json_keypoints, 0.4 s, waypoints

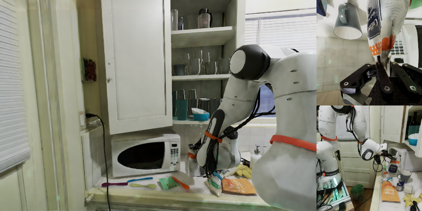R 555 -190 210, 82 -22 -52, 29 96 4, 13. Camera -74 448 563, 85 -52 -9, -53 -85 -2
{"arm": {"points": [456.8, -163.6, 273.0, 550.7, -206.1, 209.4, 560.3, -174.3, 210.9]}}

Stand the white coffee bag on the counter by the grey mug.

{"arm": {"points": [551.5, -218.7, 235.6, 652.6, -255.9, 181.9, 658.3, -236.8, 183.1]}}
